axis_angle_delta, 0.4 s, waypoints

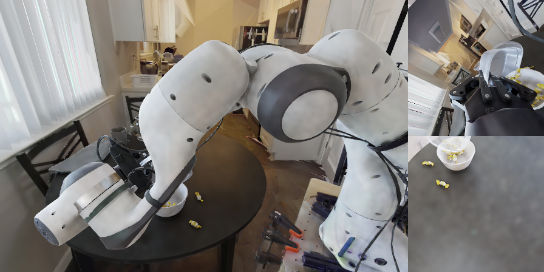R 603 181 239, 26 -96 -7, -62 -11 -78, 17. Camera 118 559 594, 52 -75 -42, -82 -58 2

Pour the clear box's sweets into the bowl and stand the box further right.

position: -0.6 1.5 -1.3; rotation: -0.90 -0.44 -0.01 6.7; gripper: 1.6
